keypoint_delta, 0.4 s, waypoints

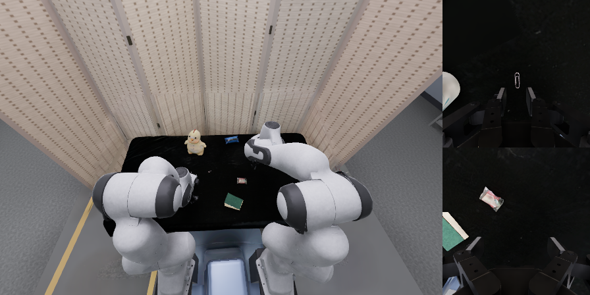R 240 900 602, 0 100 0, 84 0 54, 85. L -187 1058 443, 0 100 0, 94 0 -35, 28. Camera 1109, 1 78 63, 100 -1 0

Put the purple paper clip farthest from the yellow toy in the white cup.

R500500500504500502496500497 L505533507501499502499499497
